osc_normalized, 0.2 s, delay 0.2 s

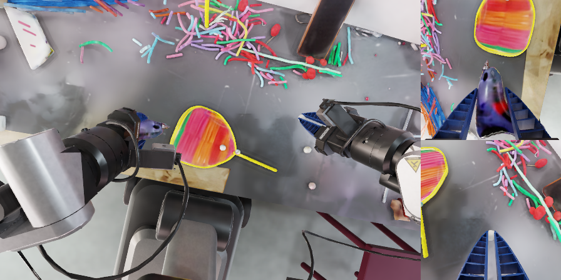R 373 -227 69, 23 45 -86, 89 -46 0, 10. L 260 169 131, 25 -16 -96, -97 -6 -24, 51. Camera 297 63 699, -5 -9 -99, 21 -97 8

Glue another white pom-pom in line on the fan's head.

[-0.053, 0.174, 0.012, 0.093, -0.025, 0.061, 0.91, 0.000, 0.000, 0.000, 0.000, 0.000, 0.000, 0.83]
